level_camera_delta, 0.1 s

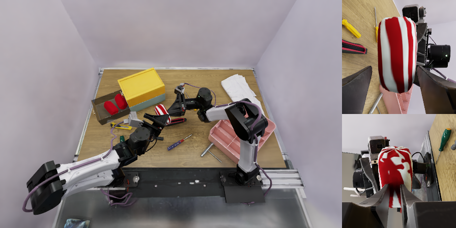R -17 666 392, -99 -5 -13, -6 99 11, 16. L -38 671 355, 32 20 93, 36 -93 7, 72. Camera 854, 0 87 50, 100 0 0

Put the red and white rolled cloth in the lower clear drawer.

R500500500500500500484 L498500504501499502460
